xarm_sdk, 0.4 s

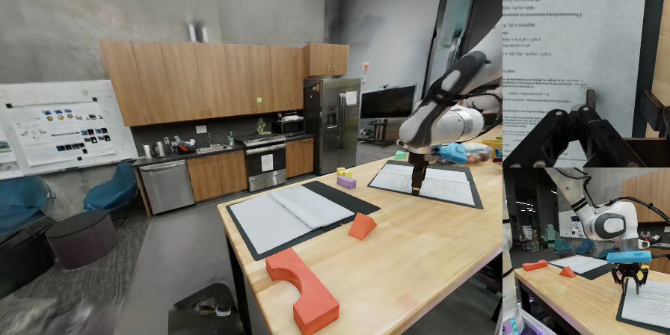R 319 -370 19, 0 -12 -99, -16 98 -12, 45. Camera 152 499 369, 81 -51 -30, -56 -82 -10
arm.set_servo_cartesian([319.4, -370.0, 19.1, -173.0, -1.1, -170.6])
arm.set_gripper_position(457)

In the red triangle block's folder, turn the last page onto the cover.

arm.set_servo_cartesian([318.0, -371.5, 17.1, -172.0, 0.0, -169.6])
arm.set_gripper_position(454)
